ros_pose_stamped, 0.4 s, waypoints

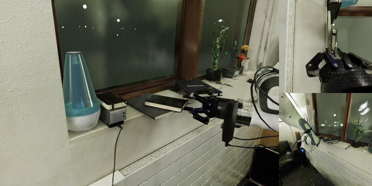R 705 113 21, 93 36 -1, 1 1 100, 44. Camera 317 683 278, 72 -62 -31, -65 -76 0
pose: {position: {x: 0.7048, y: 0.1128, z: 0.0213}, orientation: {x: 0.400, y: 0.587, z: 0.580, w: 0.399}}
gripper: {position: 0.0442}

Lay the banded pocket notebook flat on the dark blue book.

pose: {position: {x: 0.7034, y: 0.1129, z: 0.0211}, orientation: {x: 0.400, y: 0.588, z: 0.579, w: 0.399}}
gripper: {position: 0.0035}
